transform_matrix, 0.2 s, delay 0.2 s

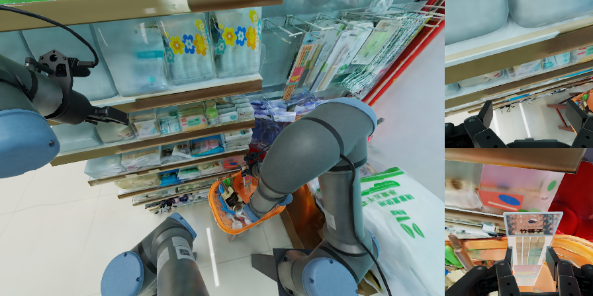R 475 -133 761, 43 18 -89, 40 -92 1, 43. L 380 347 1271, 48 0 -88, -1 -100 -1, 87. Camera 70 7 1602, 56 2 -83, 3 -100 -1
right matrix: 0.812 0.397 0.428 0.475 0.355 -0.918 0.178 -0.133 0.464 0.007 -0.886 0.761; gripper: 0.043
left matrix: 0.876 -0.010 0.483 0.380 -0.014 -1.000 0.004 0.347 0.482 -0.011 -0.876 1.271; gripper: 0.087

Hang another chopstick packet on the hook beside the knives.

right matrix: 0.811 0.391 0.435 0.479 0.347 -0.920 0.181 -0.136 0.471 0.005 -0.882 0.777; gripper: 0.004
left gripper: 0.088
